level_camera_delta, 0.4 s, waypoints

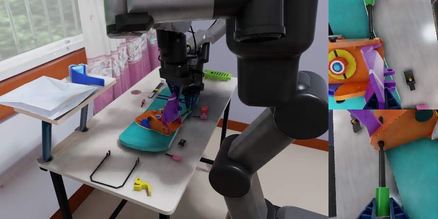R 108 559 986, -11 64 -76, -68 51 53, 15. L 43 442 864, 10 99 14, 79 1 -61, 5. Camera 601, 0 50 87, 100 0 0

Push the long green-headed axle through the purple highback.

R496500494499500501485 L500501501500500500498
